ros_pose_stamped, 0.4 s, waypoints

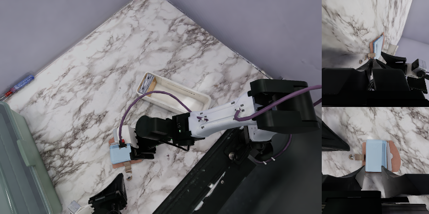R 266 14 34, 37 71 -60, 84 -54 -12, 50. L 236 115 46, 72 -40 -57, 50 -29 82, 0. Camera 149 3 752, 21 -22 -95, -72 -69 0
right_pose: {position: {x: 0.2662, y: 0.0136, z: 0.0336}, orientation: {x: -0.798, y: -0.405, z: -0.363, w: 0.261}}
right_gripper: {position: 0.0495}
left_pose: {position: {x: 0.2359, y: 0.1151, z: 0.0464}, orientation: {x: 0.767, y: 0.447, z: 0.235, w: 0.397}}
left_gripper: {position: 0.0000}

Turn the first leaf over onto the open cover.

right_pose: {position: {x: 0.2723, y: 0.0132, z: 0.0436}, orientation: {x: -0.798, y: -0.371, z: -0.253, w: 0.401}}
right_gripper: {position: 0.0458}
left_pose: {position: {x: 0.2605, y: 0.1043, z: 0.0331}, orientation: {x: 0.762, y: 0.462, z: 0.237, w: 0.387}}
